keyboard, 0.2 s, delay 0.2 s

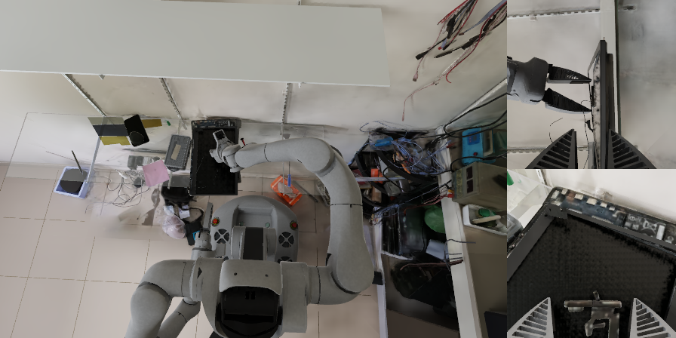R -155 1213 517, -26 84 47, 89 3 46, 77. L -191 1229 245, 11 0 99, -4 100 0, 30. Camera 1269, 0 95 32, 100 0 0

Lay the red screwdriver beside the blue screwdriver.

R> d32 r17 w2 k4 e1 l3 x57 L> z2
